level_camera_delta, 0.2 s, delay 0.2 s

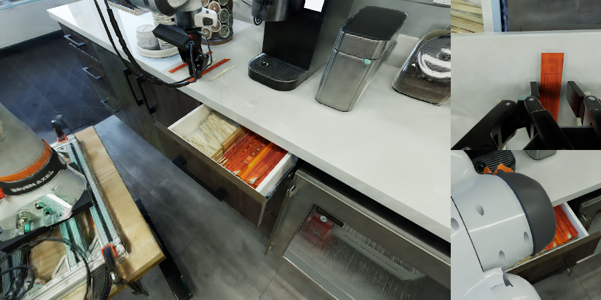R -121 436 744, -1 100 -1, -74 0 68, 36. Camera 451, -2 76 65, 100 2 0

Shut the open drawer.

R501467456501500500501
